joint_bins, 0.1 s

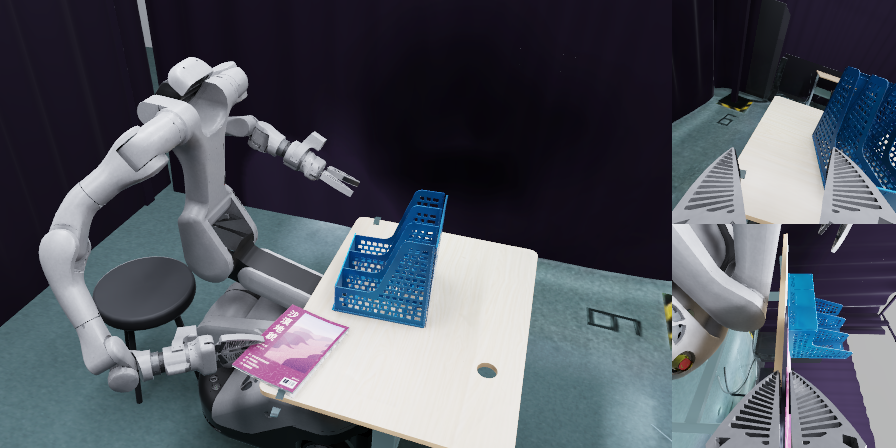R joints -132 -41 15 -79 -87 40 -63, 289 -311 6, 79 61 -5, 4 3 100, 11. L joints 156 -3 -14 -167 -31 30 4, 355 266 163, 92 1 -40, 13 -95 29, 119. Camera 830 -1240 1102, -27 78 -56, 94 33 0

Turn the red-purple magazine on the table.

129 130 130 128 125 129 128 65 128 128 128 128 128 128 128 253
